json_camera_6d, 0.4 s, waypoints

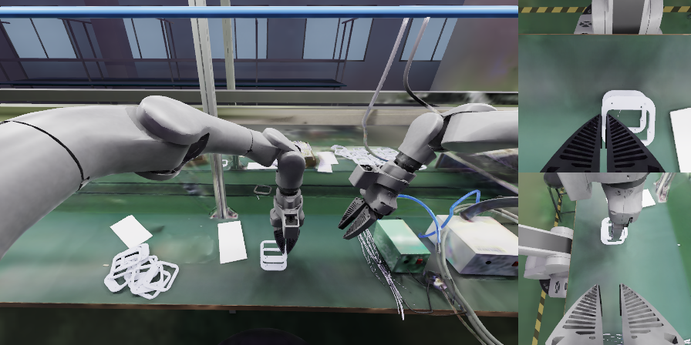R 259 174 627, -41 79 46, -1 -50 86, 32. L 89 259 705, 2 87 49, -100 2 2, 6. Base. Camera 627, 0 -86 -51
{"right": {"position": [0.259, 0.174, 0.627], "rotation": [-0.912, -0.351, -0.211, -0.007, -0.502, 0.865], "gripper": 0.032}, "left": {"position": [0.089, 0.259, 0.705], "rotation": [-0.007, 0.494, -0.870, -1.000, 0.018, 0.019], "gripper": 0.006}, "base": [0.000, 0.000, 0.000]}

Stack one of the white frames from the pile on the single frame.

{"right": {"position": [0.259, 0.174, 0.627], "rotation": [-0.913, -0.350, -0.211, -0.008, -0.501, 0.865], "gripper": 0.033}, "left": {"position": [0.088, 0.269, 0.710], "rotation": [-0.010, 0.493, -0.870, -1.000, 0.016, 0.020], "gripper": 0.000}, "base": [0.000, 0.000, 0.000]}
